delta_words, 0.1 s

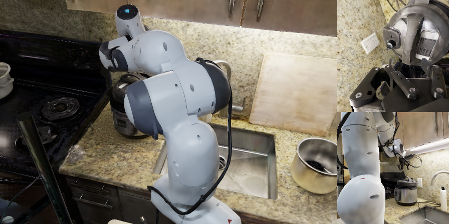R -140 582 1054, -3 84 55, -53 45 -72, 62. Camera 1098, 0 62 78, 100 0 0

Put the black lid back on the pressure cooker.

R right 1 down 1 near 1 ccw 1 open 1
